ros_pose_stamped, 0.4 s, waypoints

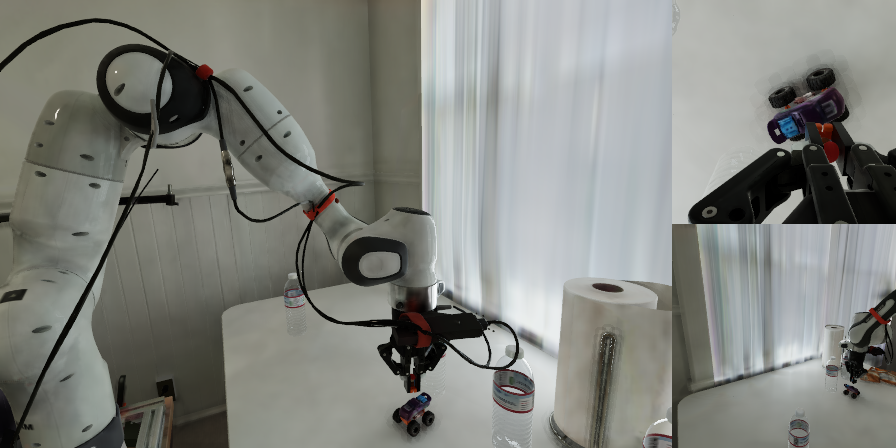R 555 -77 88, -1 0 -100, -96 27 1, 15. Camera 220 -557 523, 37 91 -19, 92 -38 -6
pose: {position: {x: 0.5553, y: -0.0771, z: 0.0882}, orientation: {x: 0.604, y: -0.797, z: -0.002, w: 0.003}}
gripper: {position: 0.0151}

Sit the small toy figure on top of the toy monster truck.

pose: {position: {x: 0.5615, y: -0.0789, z: 0.0693}, orientation: {x: 0.606, y: -0.796, z: -0.002, w: 0.001}}
gripper: {position: 0.0000}
